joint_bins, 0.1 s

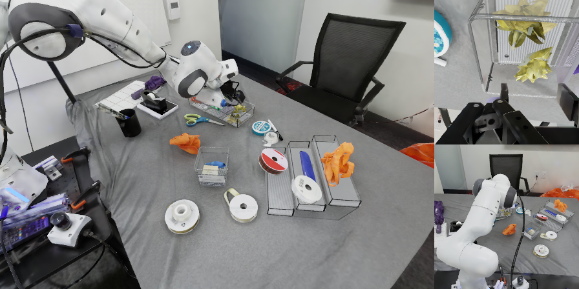R joints -18 55 13 -88 -10 176 -17, 823 -75 82, 56 4 -82, -17 98 -7, 58. Camera 301 -730 599, 38 63 -68, 81 -58 -8

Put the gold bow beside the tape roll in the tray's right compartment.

131 120 128 128 128 112 131 167
